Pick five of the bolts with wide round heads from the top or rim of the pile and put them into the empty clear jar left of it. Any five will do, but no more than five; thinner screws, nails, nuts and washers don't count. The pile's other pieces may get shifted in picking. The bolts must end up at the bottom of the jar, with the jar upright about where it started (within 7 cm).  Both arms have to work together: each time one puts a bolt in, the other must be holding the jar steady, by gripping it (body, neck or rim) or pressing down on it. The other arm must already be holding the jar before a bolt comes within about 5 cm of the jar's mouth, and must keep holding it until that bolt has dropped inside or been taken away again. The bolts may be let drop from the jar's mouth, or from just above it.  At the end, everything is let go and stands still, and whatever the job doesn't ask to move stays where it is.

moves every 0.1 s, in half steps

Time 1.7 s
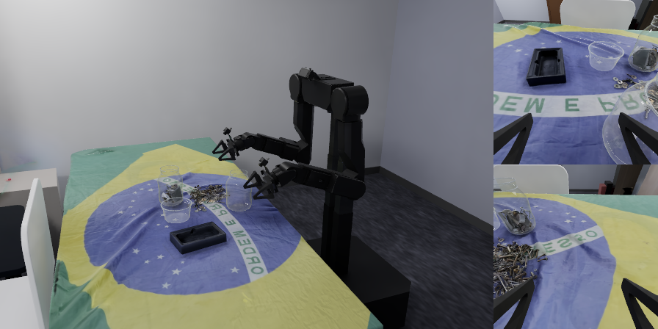C520 R462668748412537468466499594099e567678798 L501668640413537468464496593099e614678671

R502498490508492492460 L505490489
R507500479516484483460 L510478476
R504484465523472482460 L514470467
R504474460528466479460 L516458457
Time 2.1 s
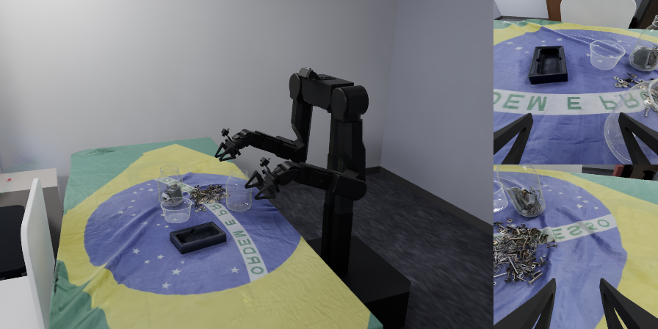C520 R464669743424554463453494588042e560677800 L503667638413539469464495593099e615677669

R504478460531466478465 L509460480495514507500
R504482456530466476480 L502464505497528512500
R505490457531464474500 L504476515495540513500
R502494460530464476500 L504482526496550516500
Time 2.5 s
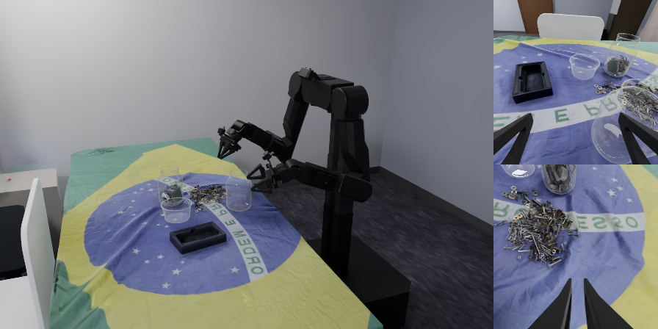C520 R467666734446574460431488571013e541671802 L501658643404528493490492599099e618674659

R500508463531466472500 L507502525495554511500
R503514462532468470500e349400559 L504516521497554507500
R501516461533468473500e317350587 L498518521497552507500
R494526493550464480500 L488514528498554510500
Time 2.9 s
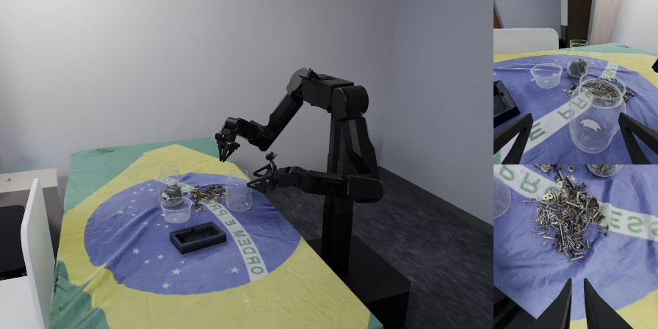C520 R471666725470588463415493553013e517657808 L503658650405518527526494596099e623667644

R497534486543466475500 L482508527497554512500
R507538468537466470500e390376466 L482512523497554512500
R497534488531476478500e424404470 L485514511499540506500
R478524510526488489500 L484514497499524502500
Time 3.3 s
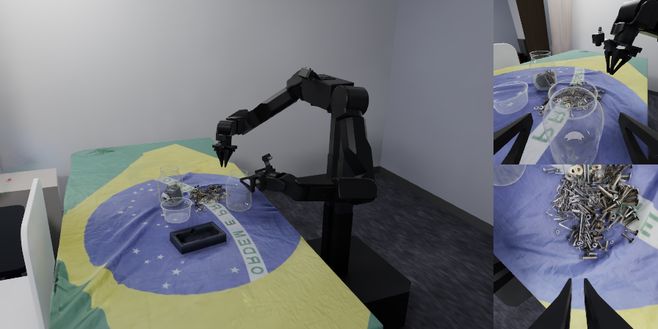C520 R472671718493598481404499528013e494632805 L500658659422507562562499578099e612661631

R487518516514498493500 L492508492498510499500
R495516511508500497500 L494506489
R499508506 L498502488
R498506506 L499502491
R498506504 L499502491
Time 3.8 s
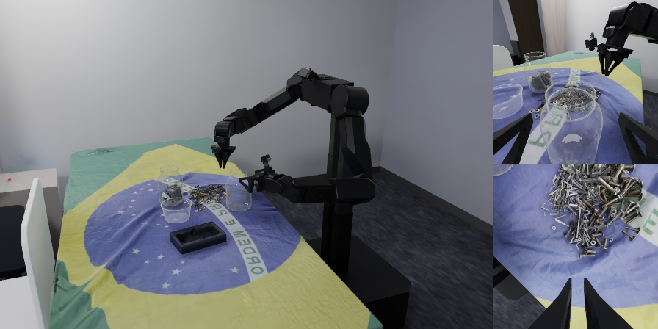C520 R471673719495599485404499527013e493630804 L500659660424506565565499576099e610661630

R498506506 L499502491
R498504504 L499500491
L498500495
hold
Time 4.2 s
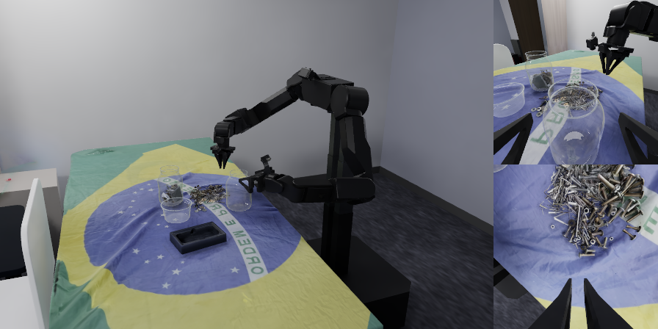C520 R471673720495599486404499527013e493630804 L500659659424508565565499576099e610660629

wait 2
R497532503 L489500506
R494566504500496500500 L477500512
R496572509e497494501 L466498524
R506564511e494488499 L461500536
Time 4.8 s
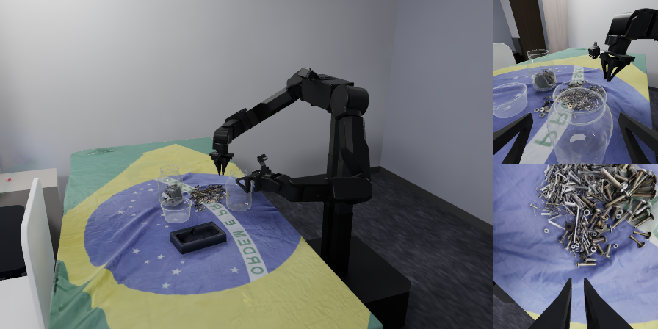C520 R471683719496599485403500525013e493630803 L495659659424510564564501577099e606660629

R506540511 L460500548
R488516508 L461500546
R489510506 L471498533
R493512506e488474502 L480496526
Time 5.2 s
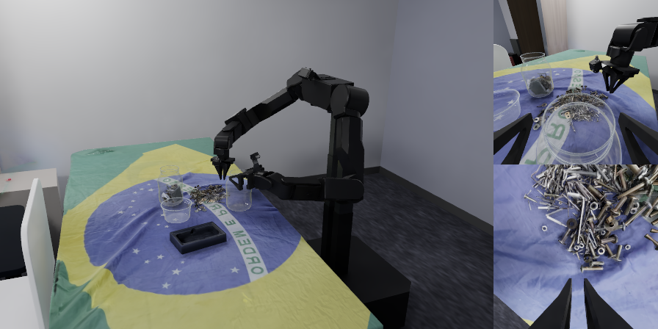C520 R472687719497599485403501525013e492630803 L489659665424509564564500576099e600662632

R496510505e488474502 L489500515
R493502512 L494500515
R490498509 L496500514504502502494
R492498508 L496498514504502502494
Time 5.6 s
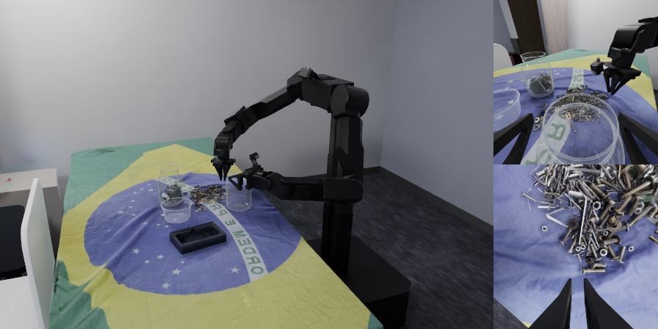C520 R472688720497599486403501525013e491627802 L489659665424510564564500577095e600663633

R492500508 L495500511502500501488
R493498506 L496498514504500502488
R496498505 L497496512503502503488
R497498503 L499498506502502501488
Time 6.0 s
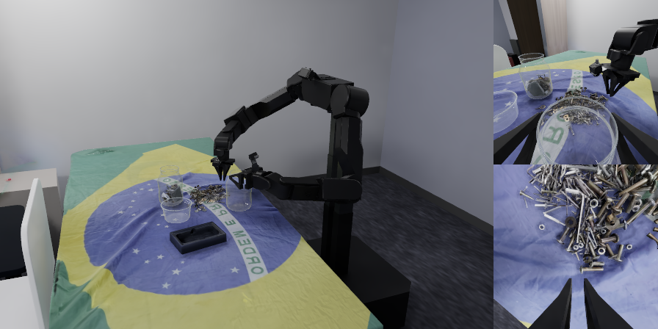C520 R471688720497599486403500525013e491627803 L488659667424508564565500576077e599663634

L500500500500500500488
L501500498500500500488
L500500500500500500494
L501500498500500500494
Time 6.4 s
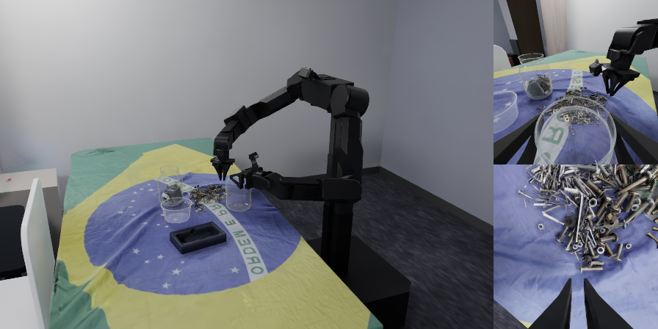C520 R471688721497599487403500526013e491627803 L488659667424508564565500576074e599663634

L500500500500500500494
L501500498500500500504
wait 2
R499510497500504500500
R497518497500506500500
R502518496
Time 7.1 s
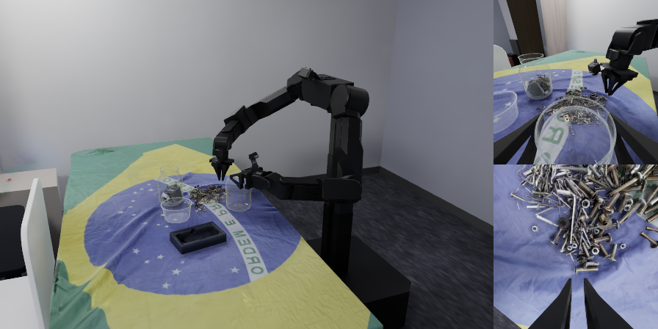C520 R469689721495599486404499528013e491627803 L488659667424508564565500576074e599663634

R506522496e495494491
R509522495e493490491
R512524498
R507514494
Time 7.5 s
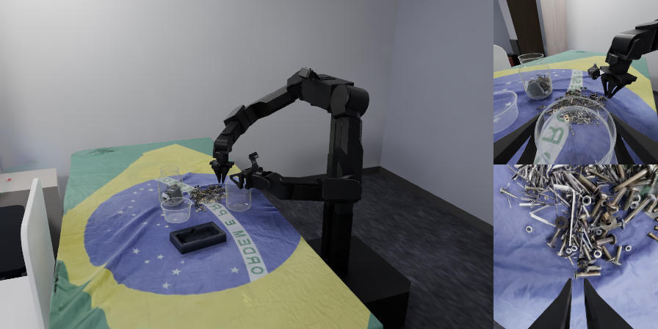C520 R469692721494599487404498528013e490626802 L488659667424508564565500576074e599663634

R507518494
R509522495
R510520498e497496492
R513514495e497496492
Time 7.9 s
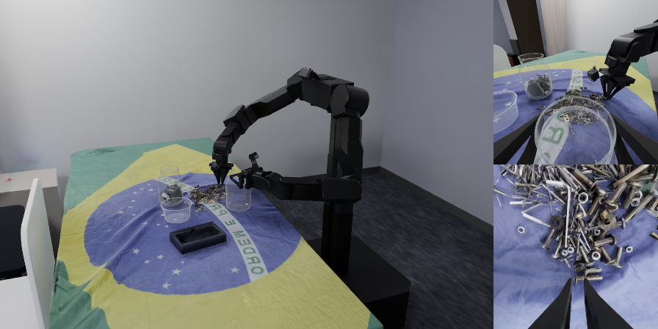C520 R469694721494599487404498529013e490626802 L488659667424508564565500576074e599663634

R511508494
R508504492
R509504493
R509504495
R509504493
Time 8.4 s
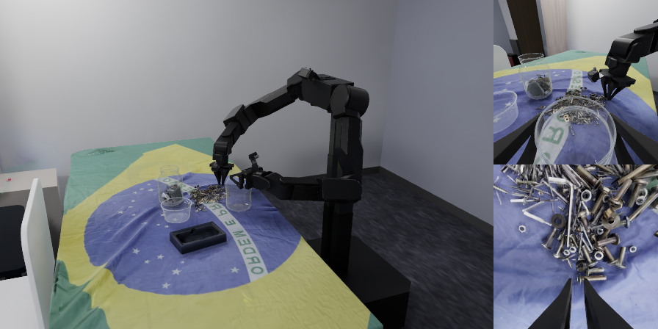C520 R469694721495599487404499529013e490625801 L488659667424508564565500576074e599663634

R507504494
R505502493
R505502493
R504502495
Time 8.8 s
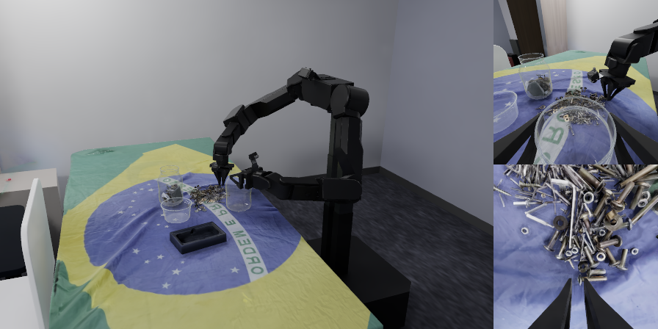C520 R470694721495599487404499528014e490625801 L488659667424508564565500576074e599663634

R503502497
hold
hold
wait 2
R502502501500500500486
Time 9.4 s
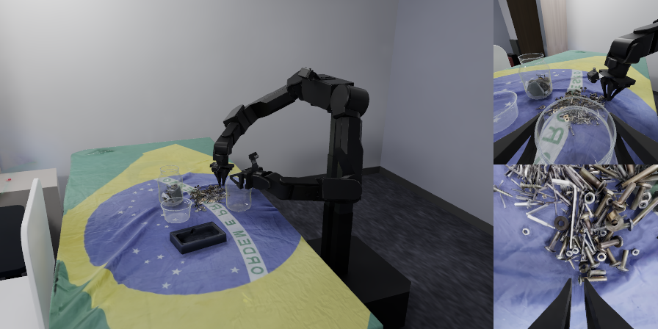C520 R470694720495599487404499528009e490625801 L488659667424508564565500576074e599663634

R502502501500500500486
hold
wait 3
R494488499
R486476496
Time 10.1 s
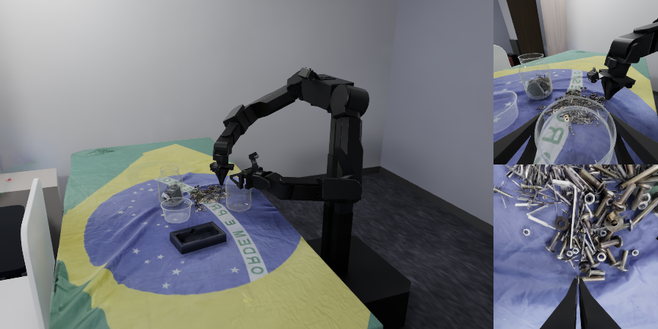C520 R470694720496599487404500528002e489625801 L488659667424508564565500576074e599663634

R491452496
R488424493495502502498
R493390482484500506498
R496368479476500510498e490444535
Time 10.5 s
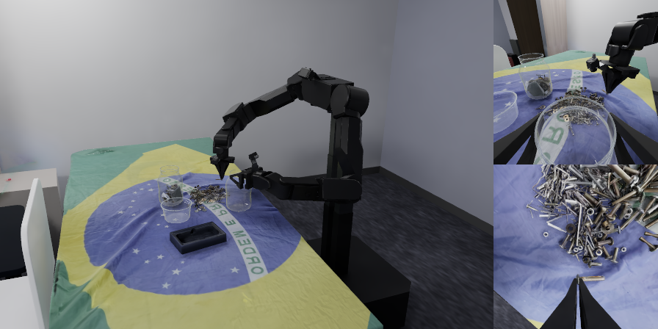C520 R471682717497599483404502529002e488621801 L488659667424508564565500576074e599663634

R499364476474500511498e489440532
R504368469477500514498
R522382448476498510498
R530386435475496509498
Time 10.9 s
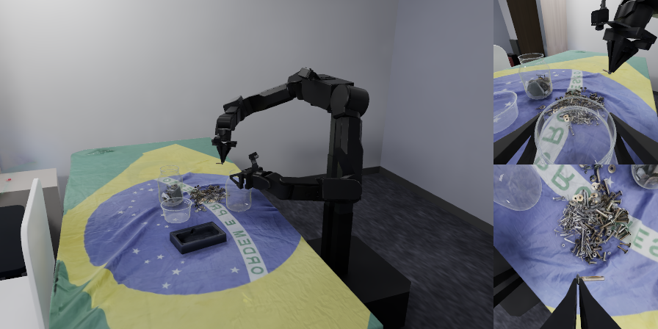C520 R473661711491595470405500531002e486613803 L488659667424508564565500576074e599663634

R535396417474498511498
R546406402472496510498e479474441
R554428393474492511498e480480429
R550444397478494510498
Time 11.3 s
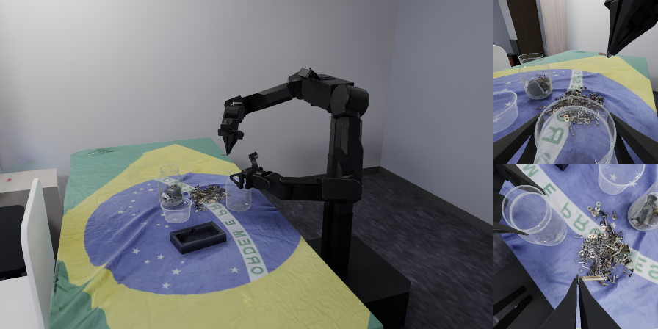C520 R480646693486588455405501531002e483611792 L488659667424508564565500576074e599663634

R555474391476496510498
R558492390477496508498
R557520396482496506498
R555546402488498503498
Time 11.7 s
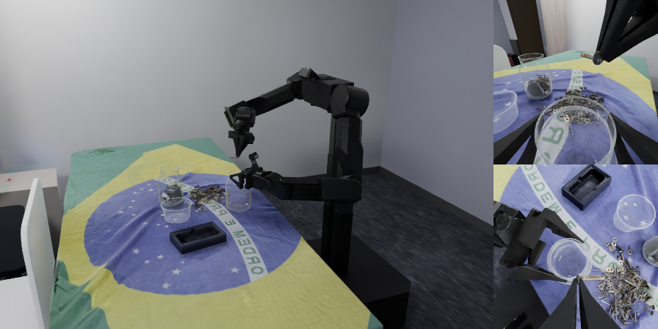C520 R490643673482580442404499529002e483614776 L488659667424508564565500576074e599663634

R535552432
R518544458
R497522486
R492510499
